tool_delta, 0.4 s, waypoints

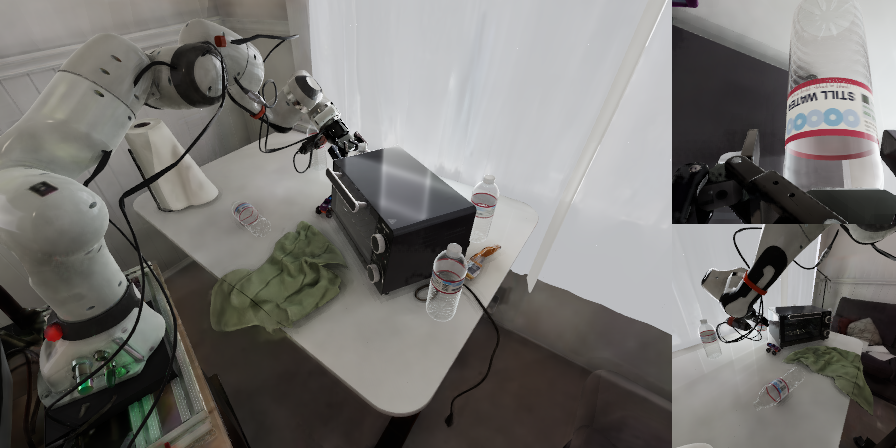R 47 515 928, 55 71 -44, 60 3 80, 87. Camera 635, -4 62 78, 100 7 0

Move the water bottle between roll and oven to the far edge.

R498507505497496502456
